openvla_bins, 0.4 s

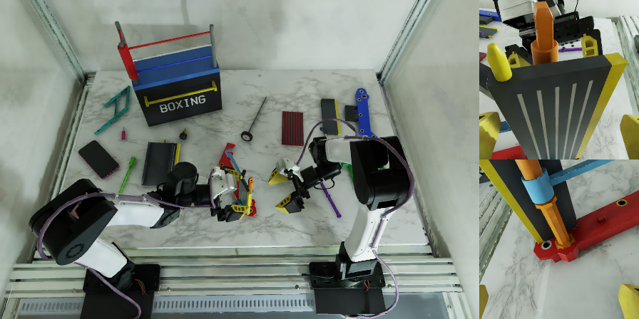R 107 101 964, -86 44 24, -14 -67 73, 92. L 8 94 898, 94 0 33, 18 85 -50, 85. Camera 946, 1 -50 -87

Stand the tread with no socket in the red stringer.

128 128 128 128 128 128 253 127 128 128 128 128 128 235
